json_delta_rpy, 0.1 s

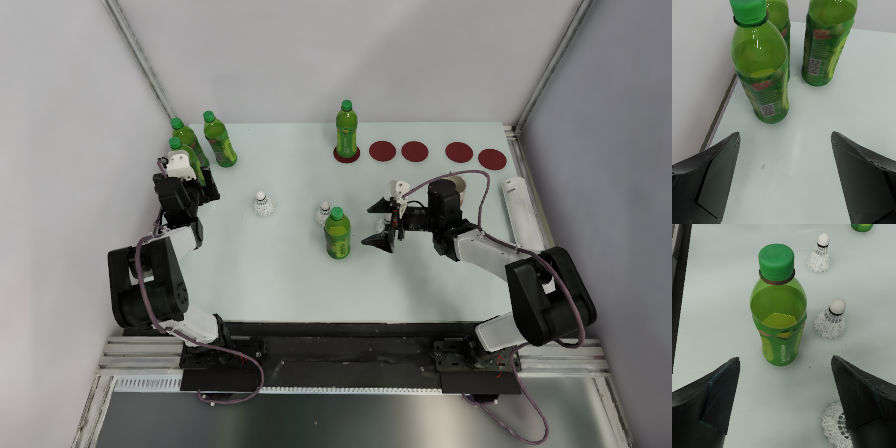R 282 -52 155, 18 96 -20, 98 -18 2, 86. L 424 419 141, 94 22 -25, 23 -97 -1, 85. Camera -178 4 939, 51 3 -86, 1 -100 -2

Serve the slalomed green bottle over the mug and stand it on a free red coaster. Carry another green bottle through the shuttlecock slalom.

{"right": {"position": {"x": 0.1, "y": -0.4, "z": 0.6}}, "left": {"position": {"x": 2.0, "y": 1.9, "z": -0.4}, "rotation": {"roll": 0.0, "pitch": 0.0, "yaw": 0.4}}}
